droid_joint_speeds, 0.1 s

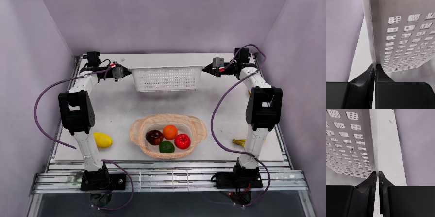R joints -3 119 93 -19 -77 -79, 500 -170 184, 19 97 -17, 82 -7 57, 4. L joints 4 120 94 -24 77 83, 499 183 178, 21 -96 -17, -82 -8 -56, 4. Camera -172 19 959, 50 1 -86, -1 -100 -2

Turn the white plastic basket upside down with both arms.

[0.01, 0.12, 0.36, -0.62, 0.08, 0.32, 1.00, -0.02, 0.11, 0.36, -0.52, -0.12, -0.39, 1.00]
